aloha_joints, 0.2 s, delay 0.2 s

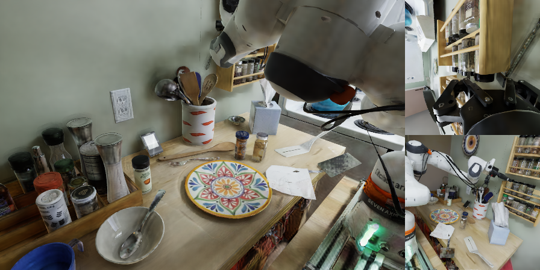R joints -105 -62 82 -124 28 174 36, 673 -183 434, 59 -77 -26, 80 60 0, 69. Camera 24 616 467, 64 -62 -46, -69 -73 3
[-1.831, -1.084, 1.431, -2.162, 0.495, 3.034, 0.623, 0.77]

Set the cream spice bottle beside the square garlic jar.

[-1.839, -1.088, 1.432, -2.147, 0.494, 3.019, 0.627, 0.33]
